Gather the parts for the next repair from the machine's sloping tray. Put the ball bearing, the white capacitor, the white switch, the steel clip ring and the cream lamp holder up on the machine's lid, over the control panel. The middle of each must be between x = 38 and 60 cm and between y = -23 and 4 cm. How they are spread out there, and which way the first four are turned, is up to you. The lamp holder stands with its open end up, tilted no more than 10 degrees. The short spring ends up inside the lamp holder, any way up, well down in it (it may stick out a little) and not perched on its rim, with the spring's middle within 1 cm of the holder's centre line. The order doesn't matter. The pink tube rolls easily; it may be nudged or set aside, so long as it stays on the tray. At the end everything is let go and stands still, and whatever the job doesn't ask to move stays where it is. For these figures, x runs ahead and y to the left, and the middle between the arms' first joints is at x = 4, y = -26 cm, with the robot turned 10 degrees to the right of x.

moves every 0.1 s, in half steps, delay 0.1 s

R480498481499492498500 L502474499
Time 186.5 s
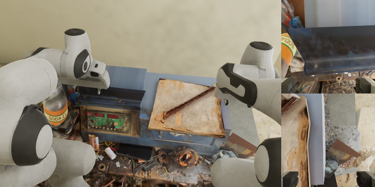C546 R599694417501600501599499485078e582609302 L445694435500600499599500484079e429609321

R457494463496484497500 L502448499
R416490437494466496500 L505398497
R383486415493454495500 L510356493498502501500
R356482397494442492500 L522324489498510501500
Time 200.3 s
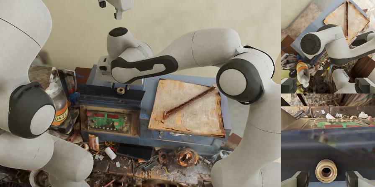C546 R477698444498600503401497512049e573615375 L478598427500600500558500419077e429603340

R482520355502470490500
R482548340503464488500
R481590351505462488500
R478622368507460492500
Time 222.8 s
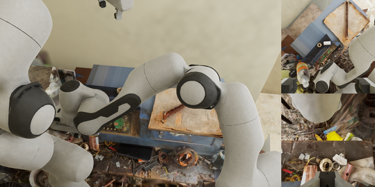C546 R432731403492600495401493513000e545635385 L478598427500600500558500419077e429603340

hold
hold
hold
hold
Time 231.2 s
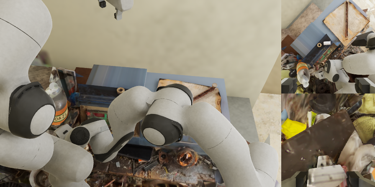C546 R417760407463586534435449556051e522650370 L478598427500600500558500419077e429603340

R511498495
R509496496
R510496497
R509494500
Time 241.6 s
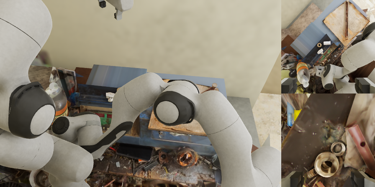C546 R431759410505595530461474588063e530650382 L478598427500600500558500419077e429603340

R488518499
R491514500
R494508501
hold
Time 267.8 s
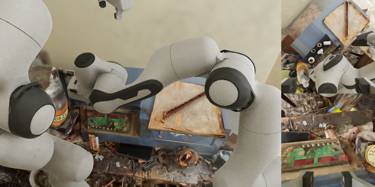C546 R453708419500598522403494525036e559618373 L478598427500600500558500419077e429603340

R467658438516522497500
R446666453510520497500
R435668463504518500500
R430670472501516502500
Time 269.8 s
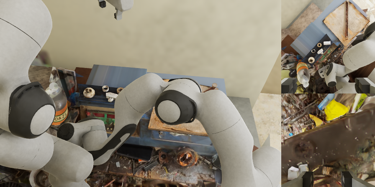C546 R437763404507596528411494545036e531647381 L478598427500600500558500419077e429603340

hold
R497512508500502500500
R494526514499506503500
R495534516499506503500
R496538515
R497536512502504499500
R498532510
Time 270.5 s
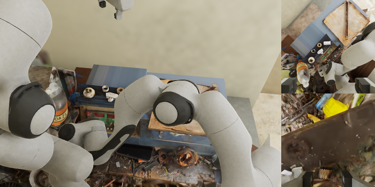C546 R437768406508596528412493547036e530651382 L478598427500600500558500419077e429603340

R496524506
R497518504504500498500
R499508503
R503504501
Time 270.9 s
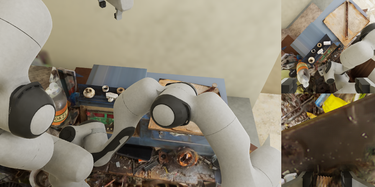C546 R437772407508595529412493547036e529653382 L478598427500600500558500419077e429603340

R504500500
R508498498
R508498498
R507498496
R507498496
R507498496
R507498496
R507498496
R505498497
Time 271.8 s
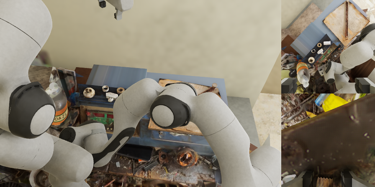C546 R438772407509595530412493547036e528653382 L478598427500600500558500419077e429603340

R504496498
R503494501
R503494501
R503494501
R503496501
hold
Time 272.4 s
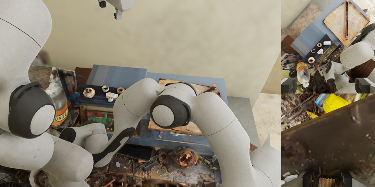C546 R438772406509595530412493547036e529653382 L478598427500600500558500419078e429603340

hold
hold
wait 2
R500500500498500501495
R500500500498500501495
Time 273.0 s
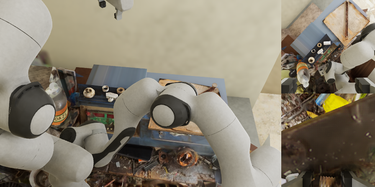C546 R438772407509595530412493547036e529653382 L478598427500600500558500419078e429603340

R500500500498500501495
R500500500500500500493
R499500498500500500493
R499500498500500500493
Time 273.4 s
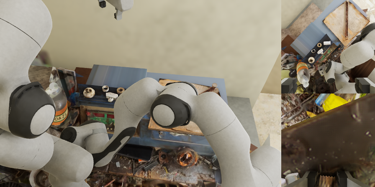C546 R438772407508595530412493547020e529653382 L478598427500600500558500419078e429603340

R499500498500500500493
R499500498500500500495
R499500498500500500493
R499500498500500500506
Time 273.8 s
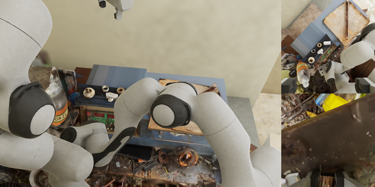C546 R438772407508595530412493547019e529653382 L478598427500600500558500419078e429603340

hold
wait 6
R491500495
R483500493
R489492483
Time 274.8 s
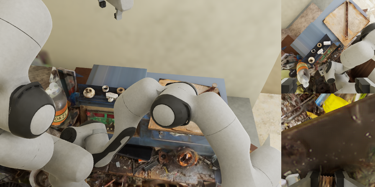C546 R438772406508595530412493547019e529652382 L478598427500600500558500419078e429603340

R498488479499500503500
R504460480499500507500
R507434483496498511500
R522396496496498511500
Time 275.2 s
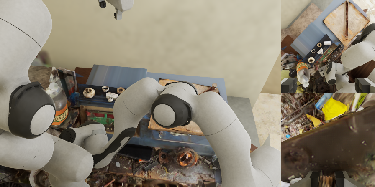C546 R436768403505596529412490547019e531649381 L478598427500600500558500419078e429603340

R537368507496500506500
R554344516
R565330519
R570324526496500495500
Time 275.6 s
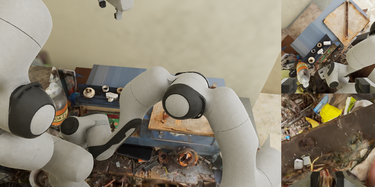C546 R439748405500596528413486548019e540636380 L478598427500600500558500419078e429603340

R573324531493498495500
R555328549489496496500
R538334564486494498500
R529342577480492501500
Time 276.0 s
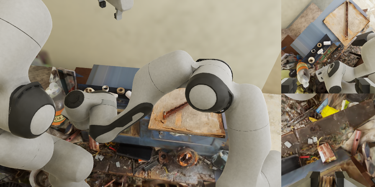C546 R447721412500597525413487548019e552623375 L478598427500600500558500419078e429603340

R522348585475490503500
R504368598471488505500
R486386607470484503500
R469422604472484502500
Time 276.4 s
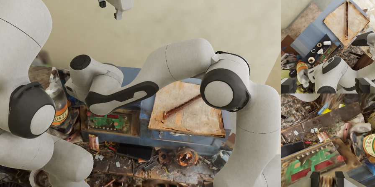C546 R450700426498599516412490547019e558619374 L478598427500600500558500419078e429603340

R452454597472482502500
R448484577474484502500
R447502559477488502500
R459510535480490501500
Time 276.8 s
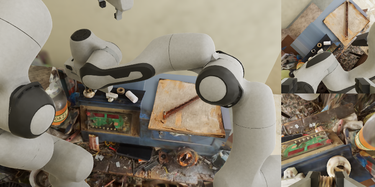C546 R447692438497600509410493542019e557624380 L478598427500600500558500419078e429603340

R472510520485492501500
R481506511489492501500
R486502507491494500500
R488500503493494499500
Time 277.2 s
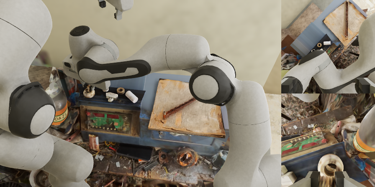C546 R445694441496600505409494541019e554628384 L478598427500600500558500419078e429603340

R488500503493496499500
R488500503493496499500
R489500505494496501500
R492502506
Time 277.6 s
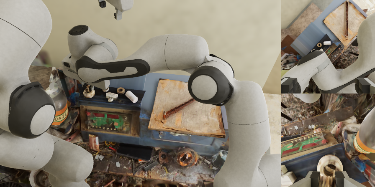C546 R444694440497600504408496540019e553629385 L478598427500600500558500419078e429603340

R495502504
hold
hold
R502496499
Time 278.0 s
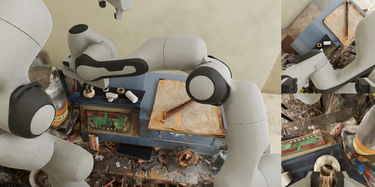C546 R443694441496600502408496539019e552631386 L478598427500600500558500419078e429603340

R504496498
R504498498
R504498498
R504498498
R504498498
R504498498
R508508498
R512518497
R512526497
R510530497
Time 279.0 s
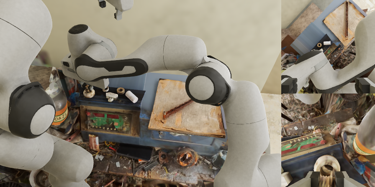C546 R444695441497600501408497539019e552631386 L478598427500600500558500419078e429603340

R506526499
R504522500
R501516502
R497512504
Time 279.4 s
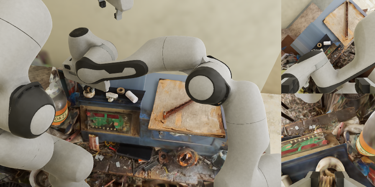C546 R445698441498600501408498539019e552631386 L478598427500600500558500419078e429603340

R494508505
R492508506
R492508506
R492508506
R492508506
R492508506
R494508505
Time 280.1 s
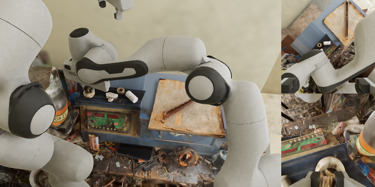C546 R444698441497600501408497539019e552631386 L478598427500600500558500419078e429603340

R495508504
R499506503
hold
hold
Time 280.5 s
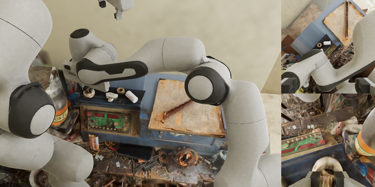C546 R444699441496600502408496539019e552632386 L478598427500600500558500419078e429603340

hold
hold
hold
R501498497500502500514
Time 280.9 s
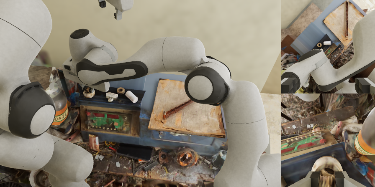C546 R444699442496600502408496539019e552632386 L478598427500600500558500419078e429603340

R501498497500500500512
R501498497500500500508
hold
hold
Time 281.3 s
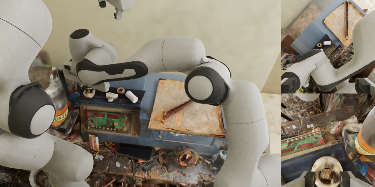C546 R444699442496600502408496539031e552632386 L478598427500600500558500419078e429603340

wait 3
R497478504
R493456508
R508428521499500498500
R525406532497500495500
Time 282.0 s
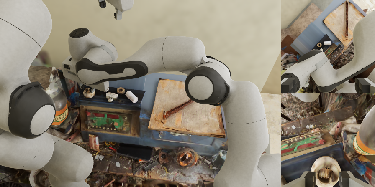C546 R443696442496600503408495540031e552631386 L478598427500600500558500419078e429603340

R543406543494500492500
R555412549491498491500
R552434537490496494500
R546454522489496496500
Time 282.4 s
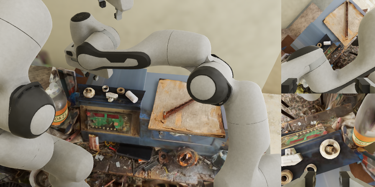C546 R450683449500600504409498541031e554630385 L478598427500600500558500419078e429603340

R528474506490494498500
R513484496492494497500
R504490489492494497500
R501492488493494499500
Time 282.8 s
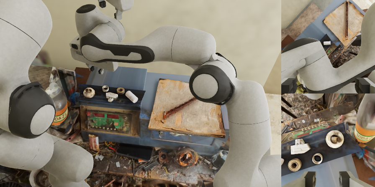C546 R454680451501600503409499541031e555629385 L478598427500600500558500419078e429603340

R500492491493494499500
R501494493493496499500
R500494496494496501500
R499494498
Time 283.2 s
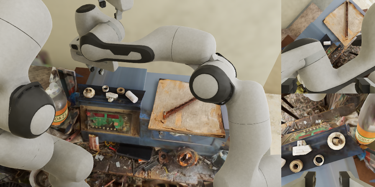C546 R454680450501600501408501540031e555629385 L478598427500600500558500419078e429603340

R497496499
hold
hold
hold
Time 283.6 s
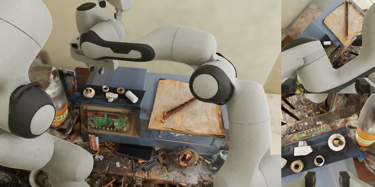C546 R454679450501600500408501539031e555629385 L478598427500600500558500419078e429603340

hold
hold
R499502503
R499502503
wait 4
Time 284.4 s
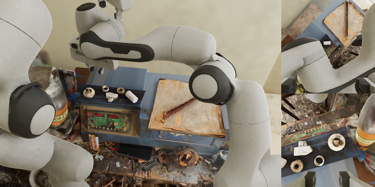C546 R454679450501600500408501539031e555629385 L478598427500600500558500419078e429603340

hold
hold
hold
hold
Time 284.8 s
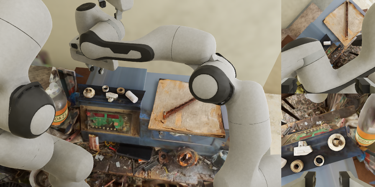C546 R454679450501600500408501539031e555629385 L478598427500600500558500419078e429603340

hold
hold
hold
hold
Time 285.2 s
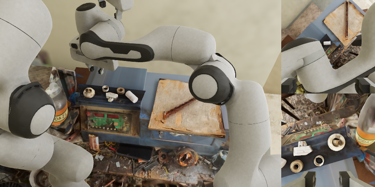C546 R454679450501600500408501539031e555629385 L478598427500600500558500419078e429603340

hold
hold
hold
hold
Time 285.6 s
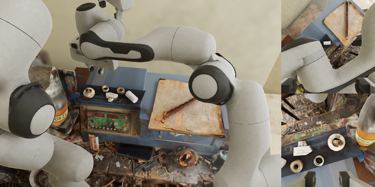C546 R454679450501600500408501539031e555629385 L478598427500600500558500419078e429603340

done
